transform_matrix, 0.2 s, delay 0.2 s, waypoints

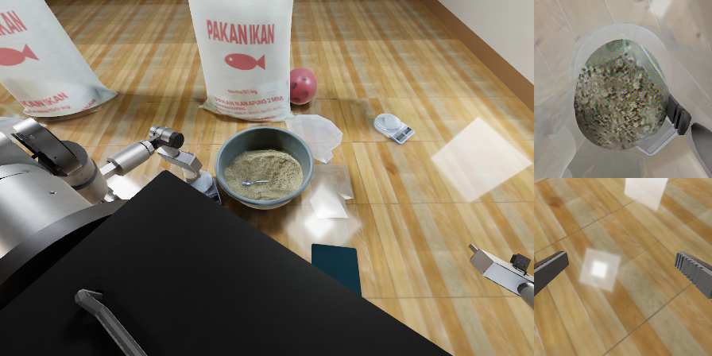R 655 -390 267, 73 2 -68, -1 -100 -4, 92. L 448 659 113, 20 3 -98, 16 -99 0, 58. Base. Head 34 54. Camera 133 33 954, 47 33 -82, 56 -83 -1
right matrix: 0.682 -0.007 0.731 0.655 -0.032 -0.999 0.020 -0.390 0.730 -0.037 -0.682 0.267; gripper: 0.092
left matrix: 0.967 0.160 0.198 0.448 0.157 -0.987 0.030 0.659 0.200 0.002 -0.980 0.113; gripper: 0.058
base: 0.000 0.000 0.000
head: 0.600 0.948

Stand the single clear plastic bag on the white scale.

right matrix: 0.685 -0.010 0.729 0.655 -0.037 -0.999 0.021 -0.391 0.728 -0.042 -0.684 0.268
left matrix: 0.967 0.160 0.198 0.449 0.157 -0.987 0.030 0.658 0.200 0.002 -0.980 0.104; gripper: 0.016
head: 0.596 0.948
